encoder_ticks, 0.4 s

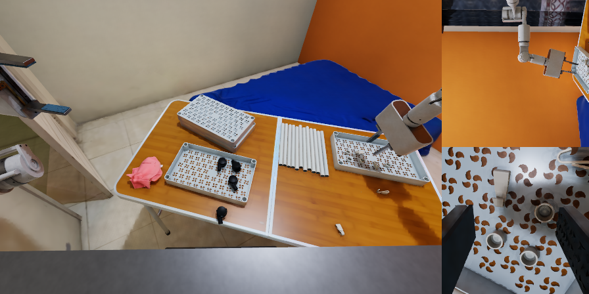R joints -13 35 14 -65 75 77 93, 529 -601 92, 23 -8 -97, -97 -13 -22, 46. L joints -142 -72 71 -83 -117 119 125, 376 326 462, -22 -98 -1, 0 1 -100, 94. Torso joints 97. Base. Camera 61 0 668, 63 -1 -77, -1 -100 0
1898,2451,2211,1308,2896,2929,3110,46,433,1232,2853,1108,713,3398,3465,94,97,0,0,2048

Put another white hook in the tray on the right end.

1976,2356,1980,1201,3062,2914,3228,46,433,1232,2853,1108,713,3398,3465,94,97,0,0,2047
